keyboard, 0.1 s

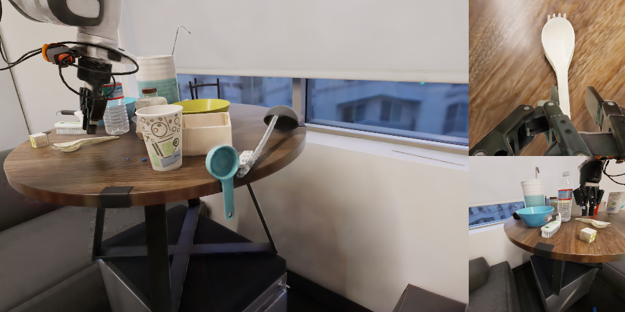R -369 187 738, -25 96 -9, -62 -9 78, 33. Camera 233, -2 36 93, 100 5 0

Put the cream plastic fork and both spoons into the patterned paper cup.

> f3
